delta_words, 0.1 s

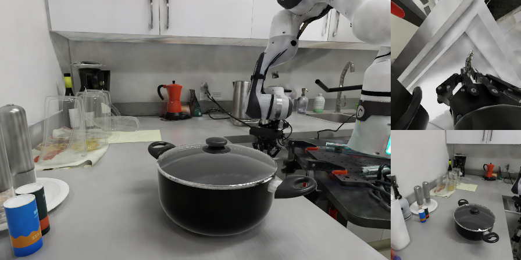R 319 387 988, -5 100 -1, -85 -4 52, 21. Camera 282, 0 23 97, 100 0 0

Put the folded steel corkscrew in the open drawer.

R left 7 down 29 away 19 tipleft 2 close 20
